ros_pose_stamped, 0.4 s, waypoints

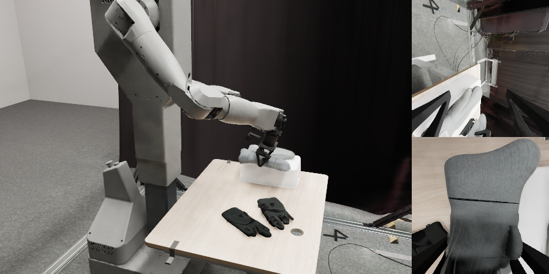R 486 62 135, -26 3 -97, 5 100 1, 75. L 441 384 203, 84 3 -54, 54 0 84, 89. Base. Camera 787 -1473 813, -33 88 -34, 94 35 0
right_pose: {position: {x: 0.4858, y: 0.0619, z: 0.1351}, orientation: {x: -0.026, y: -0.991, z: -0.010, w: 0.131}}
right_gripper: {position: 0.0755}
left_pose: {position: {x: 0.4405, y: 0.3843, z: 0.2033}, orientation: {x: 0.615, y: 0.624, z: 0.349, w: 0.332}}
left_gripper: {position: 0.0887}
base: {forward: 0.0000, left: 0.0000, turn_left: 0.000}

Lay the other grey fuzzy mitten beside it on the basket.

right_pose: {position: {x: 0.4964, y: 0.1362, z: 0.1189}, orientation: {x: -0.013, y: -0.991, z: -0.007, w: 0.133}}
right_gripper: {position: 0.0512}
left_pose: {position: {x: 0.4406, y: 0.3844, z: 0.2035}, orientation: {x: 0.615, y: 0.624, z: 0.349, w: 0.332}}
left_gripper: {position: 0.0897}
